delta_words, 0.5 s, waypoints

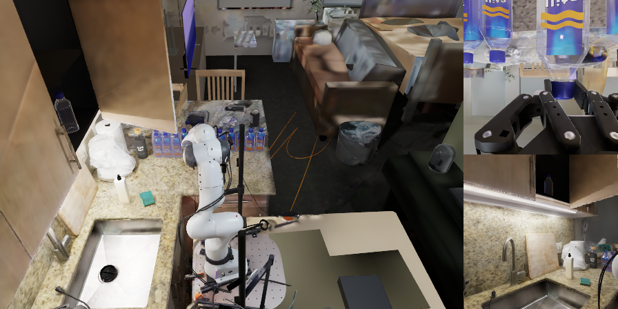R -206 1247 1782, 12 36 93, -99 0 13, 29. Camera 1626, 0 63 78, 100 0 0

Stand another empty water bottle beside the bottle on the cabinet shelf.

R left 38 up 85 near 206 tipaway 2 cw 1 close 29
